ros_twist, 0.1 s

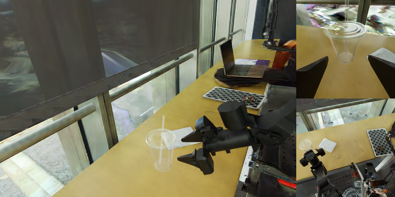R 552 183 81, 87 29 -40, 32 -95 1, 85. Camera 353 596 473, 56 -72 -41, -81 -58 -9

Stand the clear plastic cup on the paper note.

twist: {linear: {x: 0.009, y: -0.022, z: -0.004}, angular: {x: 0.00, y: 0.00, z: 0.00}}
gripper: {position: 0.086}
